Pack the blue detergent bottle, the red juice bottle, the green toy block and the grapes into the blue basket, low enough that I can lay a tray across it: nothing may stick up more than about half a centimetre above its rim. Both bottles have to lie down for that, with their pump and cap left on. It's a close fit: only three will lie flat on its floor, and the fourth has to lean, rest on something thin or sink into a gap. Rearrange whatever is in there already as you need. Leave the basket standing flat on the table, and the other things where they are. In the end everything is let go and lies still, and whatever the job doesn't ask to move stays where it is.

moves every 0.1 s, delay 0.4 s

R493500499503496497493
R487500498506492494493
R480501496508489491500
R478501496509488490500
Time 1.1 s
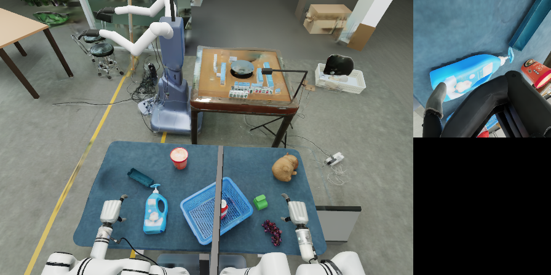C551 R607761350465578551507447585103e625693270 L403766348538582542499455589096e389690273

R476500496509488490500
R476500496509488490500
R475501496509487490500
R476501496509487490500
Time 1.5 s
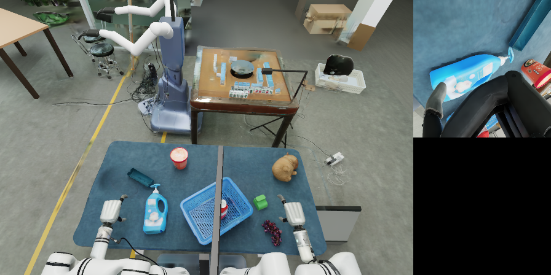C551 R602761349467577554491440580098e624697270 L403766348538582542499455589096e389690273

R476501496509487490500
R476501496509487490500
R476502496509487490500
R476502497509487490500
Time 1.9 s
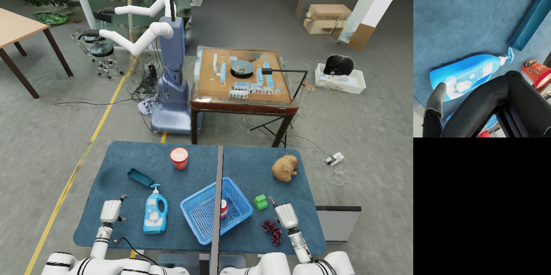C551 R593761348469575558468434568098e623703272 L403766348538582542499455589096e389690273

R476502497509487490500
R476502496509487490500
R477503496509487490494
R477503496509487490494
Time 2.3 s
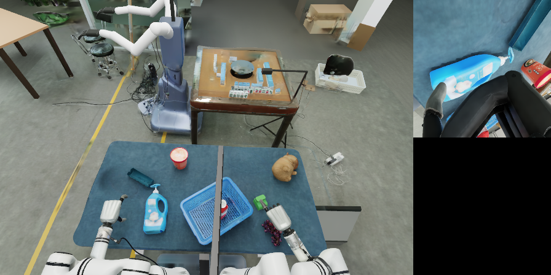C551 R584762347470572562447433552098e621707275 L403766348538582542499455589096e389690273

R477503496509487490495
R477504496509487490500
R477504497509487490500
R478504497509487490500
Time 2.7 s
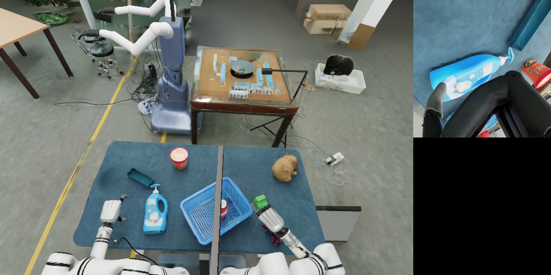C551 R575763346470569566429438533094e619710280 L403766348538582542499455589096e389690273

R479505497509487490494
R479506497508487490494
R479505497508487491500
R479505497509487490500
